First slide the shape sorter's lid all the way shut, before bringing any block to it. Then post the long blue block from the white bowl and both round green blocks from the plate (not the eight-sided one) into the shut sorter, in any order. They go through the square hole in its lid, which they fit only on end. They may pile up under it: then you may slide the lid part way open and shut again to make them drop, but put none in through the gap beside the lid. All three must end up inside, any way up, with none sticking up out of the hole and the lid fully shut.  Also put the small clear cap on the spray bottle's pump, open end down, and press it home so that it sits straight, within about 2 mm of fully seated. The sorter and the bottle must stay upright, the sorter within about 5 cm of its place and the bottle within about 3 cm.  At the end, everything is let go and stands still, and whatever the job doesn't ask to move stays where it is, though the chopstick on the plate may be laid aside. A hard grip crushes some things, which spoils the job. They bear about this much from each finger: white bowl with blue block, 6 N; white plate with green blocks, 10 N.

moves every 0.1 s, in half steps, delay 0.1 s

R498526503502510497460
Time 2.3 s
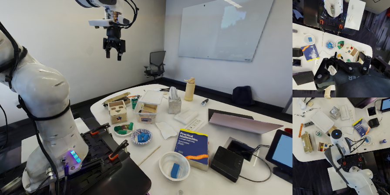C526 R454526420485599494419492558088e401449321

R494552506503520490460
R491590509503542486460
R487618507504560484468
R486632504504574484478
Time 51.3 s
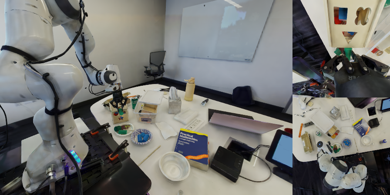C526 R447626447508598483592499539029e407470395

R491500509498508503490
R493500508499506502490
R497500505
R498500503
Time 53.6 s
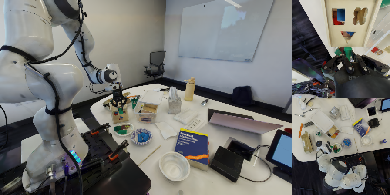C526 R446623449507598482593500536029e406469394

R463354537508468507490
R452348544517462511490
R449374547533460523490
R451402543546460532490
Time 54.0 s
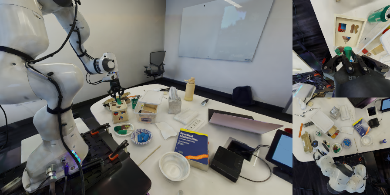C526 R443607456508599486589499547029e406462385

R455440535556468543490
R463470525558476544490
R481486514548482533490
R487498511543486529490
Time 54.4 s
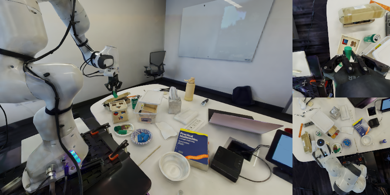C526 R434596465488599511580503560029e413455375

R490500510538490521490
R488504514541492525490
R493504512535494519490
R491516516543494529490
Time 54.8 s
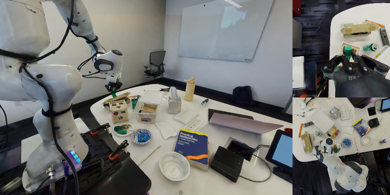C526 R430596469469589533577503563029e418455376

R487528523552494538490
R488540530563496547490
R497550535567500549490
R506574531556502540490
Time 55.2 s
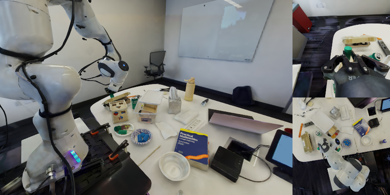C526 R425597472450568554576503565029e423458380

R505596524543502531490
R500602516525500516490
R493598512513498510490
R491568509505498503490e532556545
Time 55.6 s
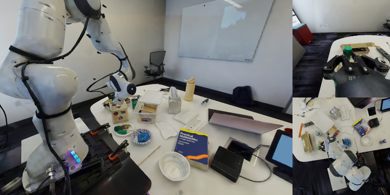C526 R427606475442545568577501564029e431468392

R493538505e522530522
R498516503
R501504498
R503504495
